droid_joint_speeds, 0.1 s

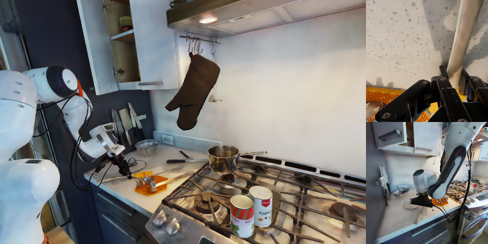R joints 48 34 -13 -117 -34 152 108, 521 310 15, 30 -25 -92, 65 76 0, 19. Camera -4 -560 562, 75 61 -25, 61 -78 -8

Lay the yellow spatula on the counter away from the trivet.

[0.00, 0.00, 0.00, 0.00, 0.00, 0.00, 0.00, 1.00]
